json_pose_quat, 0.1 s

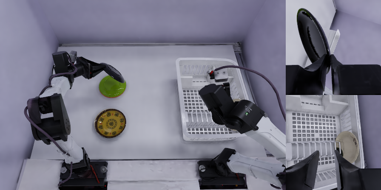R 223 -252 274, 82 -25 -51, -7 -94 34, 32. L 434 233 205, 64 -68 -36, 36 -16 92, 5. Camera -161 48 968, 50 -1 -87, -1 -100 0
{"right": {"position": [0.223, -0.252, 0.274], "rotation": [0.169, 0.868, 0.048, 0.464], "gripper": 0.032}, "left": {"position": [0.434, 0.233, 0.205], "rotation": [0.539, 0.742, 0.361, 0.166], "gripper": 0.005}}

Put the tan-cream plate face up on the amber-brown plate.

{"right": {"position": [0.214, -0.286, 0.257], "rotation": [0.191, 0.889, 0.047, 0.414], "gripper": 0.031}, "left": {"position": [0.437, 0.246, 0.202], "rotation": [0.565, 0.728, 0.327, 0.208], "gripper": 0.000}}
